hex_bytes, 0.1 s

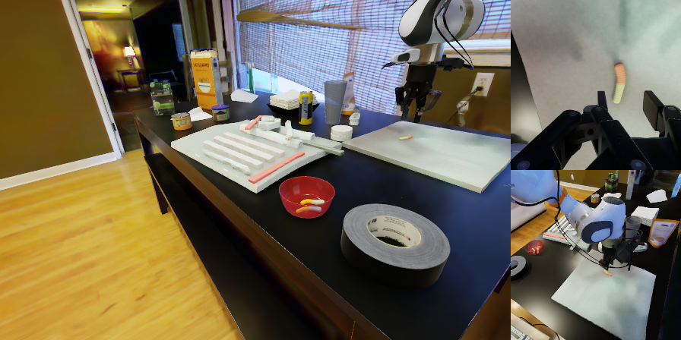R 501 248 805, 0 100 0, 41 0 -91, 40. Camera 337, -3 46 89, 100 6 0

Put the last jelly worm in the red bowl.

80080081A8008008008B1
